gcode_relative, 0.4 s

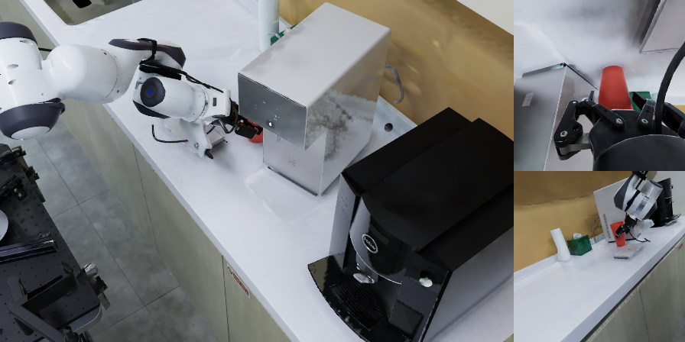R 714 -189 67, 76 -6 -65, 7 100 0, 84. Camera 79 -1126 1193, 37 53 -76, 82 -57 0

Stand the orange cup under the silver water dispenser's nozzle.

G91 G1 X2.3 Y0.1 Z-0.2 A0.0 B0.0 C0.0 S83.8
